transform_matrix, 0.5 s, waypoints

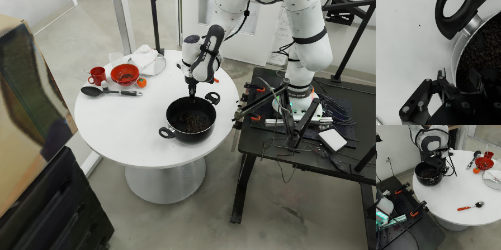R 458 20 102, -2 -1 -100, -21 98 0, 46. Camera 205 1025 1104, 17 -62 -76, -97 -26 -1
matrix: -0.977 -0.211 -0.024 0.458 -0.211 0.978 -0.005 0.020 0.024 0.000 -1.000 0.102; gripper: 0.046

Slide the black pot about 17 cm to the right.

matrix: -0.976 -0.217 -0.003 0.461 -0.217 0.976 -0.002 0.019 0.003 -0.001 -1.000 0.092; gripper: 0.045
